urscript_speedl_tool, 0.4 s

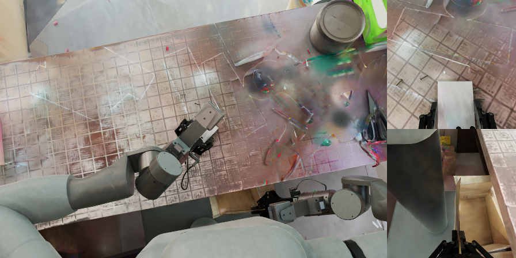R 165 1015 -43, -74 67 -11, -15 0 99, 2. L 15 945 159, 36 82 45, 73 5 -68, 59. Camera 961, 0 98 17, 100 0 0

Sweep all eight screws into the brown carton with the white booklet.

speedl(in_tool([0.000, 0.000, 0.000, 0.00, 0.00, 0.00]), a=5) # right
rq_move(255) # right
speedl(in_tool([0.005, 0.147, -0.005, -0.26, 0.03, 0.37]), a=5) # left
rq_move(190) # left
